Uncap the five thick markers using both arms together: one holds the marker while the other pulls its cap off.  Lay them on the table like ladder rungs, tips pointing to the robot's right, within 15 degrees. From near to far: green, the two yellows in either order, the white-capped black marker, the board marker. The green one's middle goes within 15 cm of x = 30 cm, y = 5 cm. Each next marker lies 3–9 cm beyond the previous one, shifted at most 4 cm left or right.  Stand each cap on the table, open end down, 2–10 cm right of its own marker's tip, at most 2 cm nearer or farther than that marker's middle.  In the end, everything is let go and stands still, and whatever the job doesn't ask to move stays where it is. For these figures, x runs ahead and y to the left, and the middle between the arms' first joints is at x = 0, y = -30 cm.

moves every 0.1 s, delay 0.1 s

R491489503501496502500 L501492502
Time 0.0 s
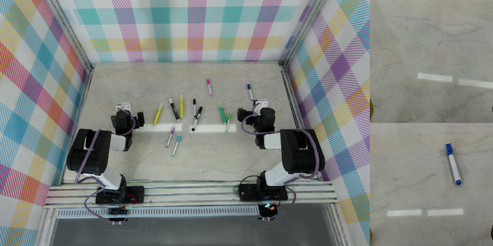C561 R584729396496545589600507502093 L433733392487550586599502514094

R482477506502493503500 L502483505501501500500
R470470510503488505500 L506476507500502499500
R459461515505483508500 L510467512502504499500
R460463515506484508500 L512468512502504499500
R457472510503482509500 L514473510498505499500
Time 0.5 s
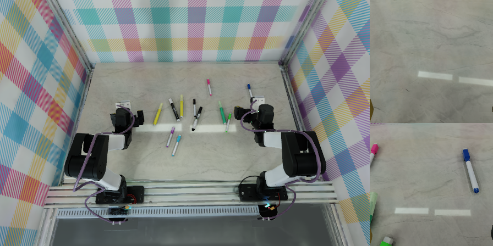C561 R576724399484544588599510513093 L434728393487551585599502514094

R453478507502480509500 L515476508495506499500
R459480507501482508500 L513478507495505499500
R458478507503482509463 L515479506494506499460
R456478505503481509463 L518483504492507499460
R459479504503483508481 L517485504493507499474
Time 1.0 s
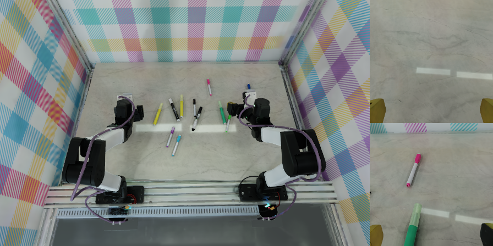C561 R563720401465541584594517531066 L437723395490557582599503510064

R457473504505481509500 L517489503492507499493
R456469504507480509500 L516496502490506499500
R461471504507483509500 L515497502491506499500
R458470500507481509500 L518496503490507499500
R454469497507479510500 L521498501487508499500
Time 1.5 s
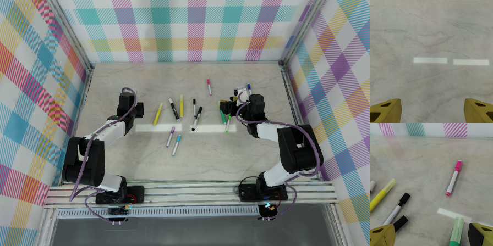C561 R548716401444536575583523550057 L442721396495565576600503504048

R460470499507482509500 L519497501489507499500
R458470496507480509500 L520497500488508499500
R457470493506478509500 L520499497487508500500
R463472494506481508500 L518500498488507500500
R461472490506480509500 L520499496488508499500
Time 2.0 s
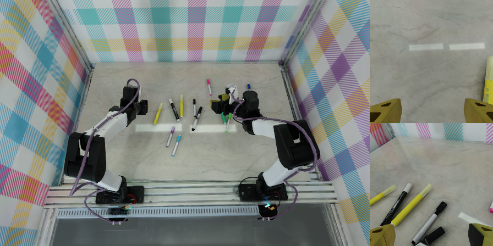C561 R536711399428530563570527566057 L448719397499573568600504497048

R458473487505478509500 L521500495486508499500
R465476490505481508500 L518500496488507499500
R463475487505479508500 L519499494487507499500
R462474483505478509500 L520500491485508500500
R468477486505482508500 L517500492488507500500
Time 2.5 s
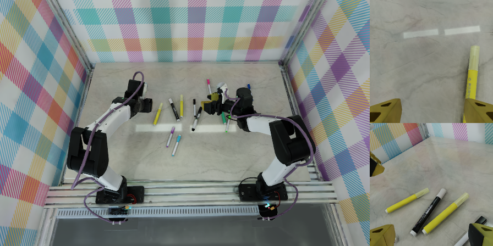C561 R523708395415524547552531580057 L453718397503581558599503490048

R466477482505479508500 L519500490487507499500
R466477479505477508500 L519502487485507500500
R461477475505474509500 L522502487483508500500
R460478470505472509500 L523503485482508499500
R472481477504479507500 L516504484486506499500
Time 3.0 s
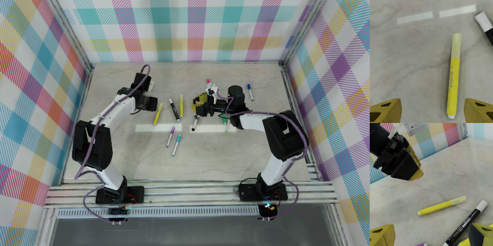C561 R510704388404517524528532590057 L460717395506588546599502483048

R477482478504480507500 L514509484486506500500
R480483480504481507500 L513512486487505500500
R481485482503483506500 L514511490489505499500
R483487482503484505500 L512513493492504499500
R486487485503486505500 L509513495495503499500
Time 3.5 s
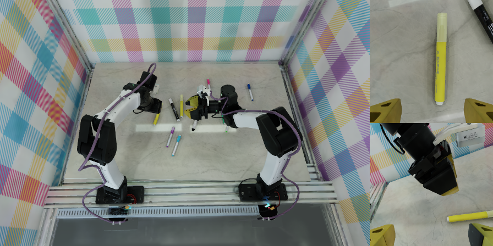C561 R501702380401511502506532594057 L464721392507594534598501478048

R487487487503487505500 L508514497496503499500
R489489490502490504500 L507513497497503498500
R493489494503493503500 L506509500498502498500
R495489498503496503500 L505505502500502498500
R497489501504497503500 L505501505501501498500
